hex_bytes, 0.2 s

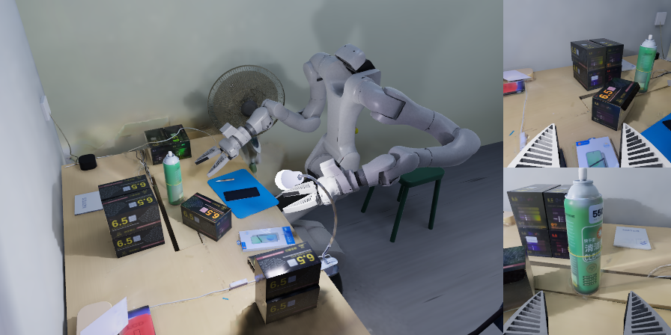R -201 944 1375, -75 45 -49, -55 0 84, 96. L 120 849 1039, -91 41 3, 3 0 100, 75. Camera 1062, 0 56 83, 100 0 0

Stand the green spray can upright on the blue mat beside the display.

9C68179598548C07CA2EB8008008008008008005DF
